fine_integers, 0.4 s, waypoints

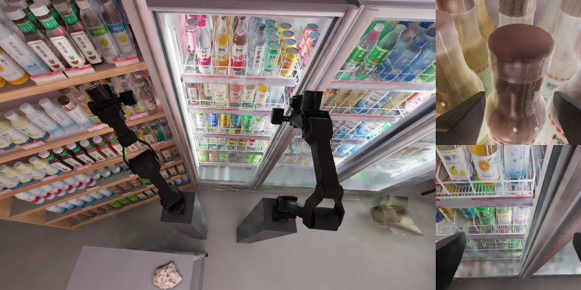R 351 -228 419, 75 1 -66, 0 -100 -2, 85. L 414 559 389, 80 40 -44, 45 -89 1, 53. Camera -164 39 1012, 50 3 -86, 7 -100 0
35129,-22824,41851,-28478,132,-12903,8481,41439,55933,38896,-24122,-5862,-15056,5297

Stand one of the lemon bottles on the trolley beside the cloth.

35121,-22823,41868,-28474,132,-12910,8481,42945,56660,38861,-24087,-5911,-15069,5175
